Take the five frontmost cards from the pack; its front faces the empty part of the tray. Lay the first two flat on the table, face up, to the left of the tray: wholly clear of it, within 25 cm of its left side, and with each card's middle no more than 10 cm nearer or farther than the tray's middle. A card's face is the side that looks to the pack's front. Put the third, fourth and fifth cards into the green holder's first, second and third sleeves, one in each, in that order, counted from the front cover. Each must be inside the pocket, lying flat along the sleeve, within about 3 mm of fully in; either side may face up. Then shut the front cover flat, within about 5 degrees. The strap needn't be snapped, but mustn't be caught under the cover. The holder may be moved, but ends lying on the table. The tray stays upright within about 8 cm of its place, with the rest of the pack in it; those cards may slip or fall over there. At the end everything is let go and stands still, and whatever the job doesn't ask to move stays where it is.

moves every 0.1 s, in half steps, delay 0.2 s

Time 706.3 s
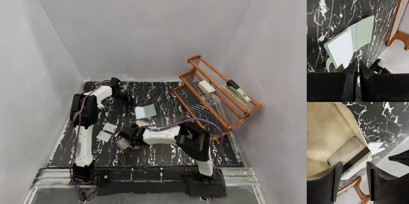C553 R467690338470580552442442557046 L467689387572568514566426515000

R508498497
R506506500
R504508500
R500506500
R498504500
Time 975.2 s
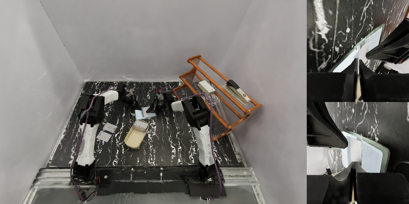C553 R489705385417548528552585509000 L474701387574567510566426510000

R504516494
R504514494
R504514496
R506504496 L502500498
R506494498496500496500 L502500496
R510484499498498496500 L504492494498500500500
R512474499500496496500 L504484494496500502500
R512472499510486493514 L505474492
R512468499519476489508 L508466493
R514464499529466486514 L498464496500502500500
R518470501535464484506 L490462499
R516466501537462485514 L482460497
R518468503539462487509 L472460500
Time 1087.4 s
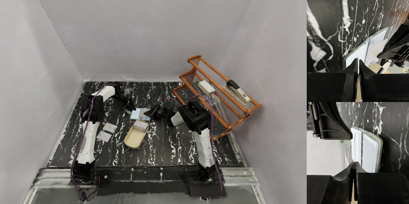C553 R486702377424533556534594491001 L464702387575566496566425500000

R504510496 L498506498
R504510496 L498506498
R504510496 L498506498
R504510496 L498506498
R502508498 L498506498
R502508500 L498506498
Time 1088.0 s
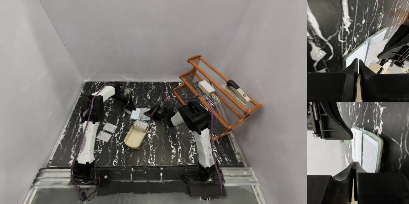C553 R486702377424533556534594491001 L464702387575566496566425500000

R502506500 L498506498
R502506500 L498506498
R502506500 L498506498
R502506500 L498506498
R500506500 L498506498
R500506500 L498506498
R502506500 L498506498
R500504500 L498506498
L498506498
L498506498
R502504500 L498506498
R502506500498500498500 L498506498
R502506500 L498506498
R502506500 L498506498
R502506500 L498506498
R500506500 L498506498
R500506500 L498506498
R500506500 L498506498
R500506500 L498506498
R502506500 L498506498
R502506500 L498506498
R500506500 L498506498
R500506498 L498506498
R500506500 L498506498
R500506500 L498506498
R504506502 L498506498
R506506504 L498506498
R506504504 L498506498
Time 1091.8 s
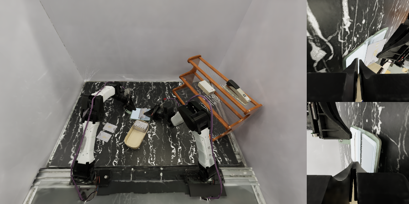C553 R486703377423533555535593492001 L464702387575566496566425500000

R502504500 L498506498
R502504500 L498506498
R498504498 L498506498
R492504497 L498506498
R490504497 L498506498
R490504497 L498506498
R492504499 L498506498
R494504500 L498506498
R494504500 L498506498
R494504500 L498506498
R494504500 L498506498
R496504500 L498506498
R496504498 L498506498
R496504498 L498506498
R496504498 L498506498
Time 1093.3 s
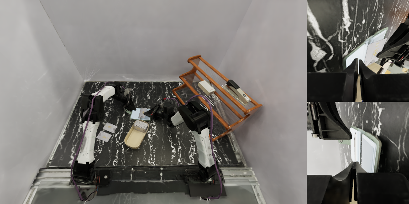C553 R486703377424533555535593492001 L464702387575566496566425500000

R498504498 L498506498
R500504496 L498506498
R502504496 L498506498
R502504496 L498506498
R506504498 L498506498
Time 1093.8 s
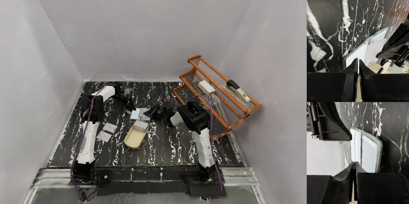C553 R485703377424534556535593491001 L464702387575566496566425500000

R510504499 L498506498
R512504499 L498506498
R512504499 L498506498
R514504499 L498506498
R514504497 L498506498
R514504497 L498506498
R512504495 L498506498
R512504495 L498506498
R512504495 L498506498
R512504495 L498506498
R510504495 L498506498
R510504495 L498506498
R508504495 L498506498
R506504496 L498506498
R502504498 L498506498
L498506498
R496490502 L498506498
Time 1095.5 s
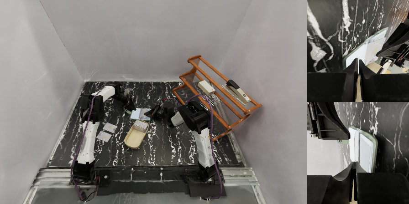C553 R487704377424534555535593491001 L464702387575566496566425500000

R496490502 L498506498
R496490502 L498506498
R496490502 L498506498
R496492502 L498506498
R494490502 L498506498
R494490500500502502500 L498506498
R494488502 L498506498
R498488504500506502500 L498506498
R500488506500506502500 L498506498
R500488506500506502500 L498506498
R500488506500506502500 L498506498
R500488506500506502500 L498506498
R500488506500506502500 L498506498
R500488506500506502500 L498506498
R500488506 L498506498
R500488506 L498506498
R500490506 L498506498
R500490506 L498506498
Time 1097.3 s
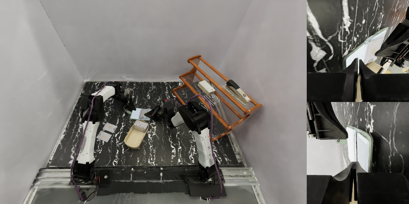C553 R487705376425535556535593489001 L464702387575566496566425500000

R500490506 L498506498
R500490506 L498506498
R500492504 L498506498
R498492504 L498506498
R498492502 L498506498
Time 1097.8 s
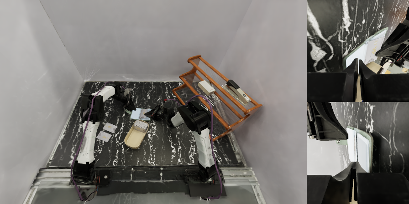C553 R487704376426536556535593488001 L464702387575566496566425500000

R498492502 L498506498
R498492502 L498506498
R498492502 L498506498
R498494502 L498506498
R496494502 L498506498
R496494500 L498506498
R496494500 L498506498
R498494502 L498506498
R502490506504500502500 L498506498
R505488512 L498506498
R505488510 L498506498
R503488510 L498506498
R503488510 L498506498
R503488510 L498506498
R503488510 L498506498
R503488510 L498506498
R503488510 L498506498
R503488508 L498506498
R501488508 L498506498
R501488508 L498506498
R499488508506502502500 L498506498
R499490508504502502500 L498506498
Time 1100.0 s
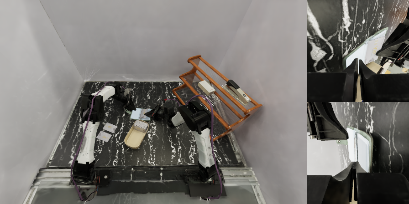C553 R487704376425536556535593488000 L464702387575566496566425500000

R499490508504502502500 L498506498
R499490508504502502500 L498506498
R499490508504502502500 L498506498
R499490508504502502500 L498506498
R499490508504502502500 L498506498
R499490508 L498506498
R498490506 L498506498
R498490506 L498506498
R498492506 L498506498
R499488508506502504500 L498506498
R499486510506502504500 L498506498
R499482510506502504500 L498506498
R499480512508502503500 L498506498
R501482512508504503500 L498506498
R501482510506502504500 L498506498
R500490502 L498506498
R494512478494494500500 L498506498
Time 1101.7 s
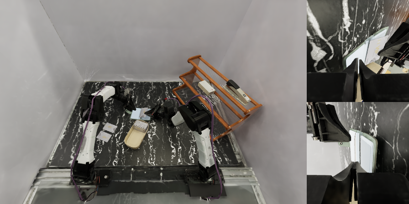C553 R488701380426533559534594491001 L464702387575566496567425499000

R492532465488490499500 L498506498
R491538461486488497500 L498506498
R491538461486488497500 L498506498
R496536464486490497500 L498506498
R498536468486492497500 L498506498
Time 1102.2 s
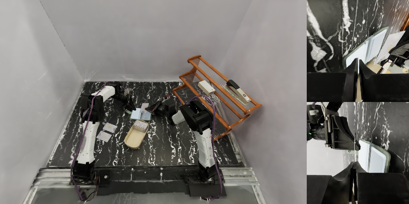C553 R488697383428528563532595495001 L464702387575566496567425499000

R498532474488494497500 L498506498
R497526484492496497500 L498506498
R497520490494498498500 L498506498
R497518492 L498506498
R500516496 L498506498
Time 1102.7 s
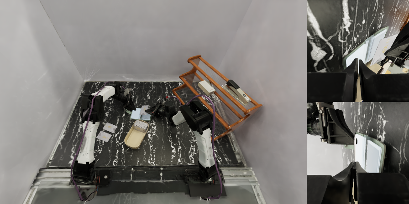C553 R488699380426530560533594493001 L464702387575566496567425499000

R502514498 L498506498
R502508500 L498506498
L498506498
L498506498
L498506498
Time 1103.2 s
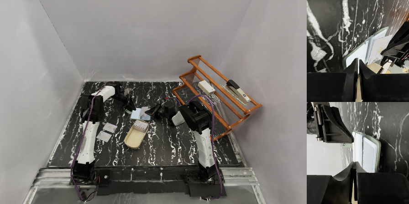C553 R488701379425532559533594492001 L464702387575566496567425499000

R498502498500500500500 L498506498
R494506494498498498500 L498506498
R494506494 L498506498
R493508492 L498506498
R496508494 L498506498
R498506496 L498506498
R500504498 L498506498
L498506498
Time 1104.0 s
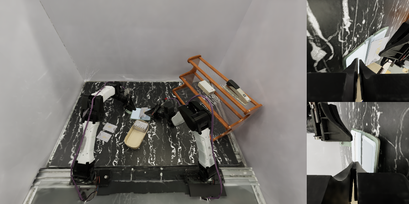C553 R487703378425533557534594491001 L464702387575566496567425499000

L498506498
L498506498
L498506498
L498506498
L498506498
L498506498
L498506498
L498506498
L498506498
L498506498
L498506498
L498506498
R498498500500498502500 L498506498
L498506498
R496500498 L498506498
R496498498 L498506498
R494496496 L498506498
R492496497 L498506498
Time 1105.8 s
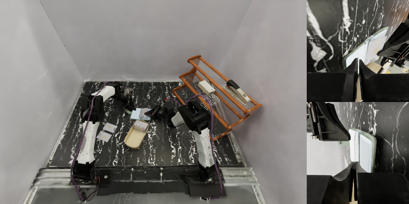C553 R487703377425533557534593490001 L464702387575566496567425499000

R494496496 L498506498
R496496498 L498506498
L498506498
L498506498
L498506498
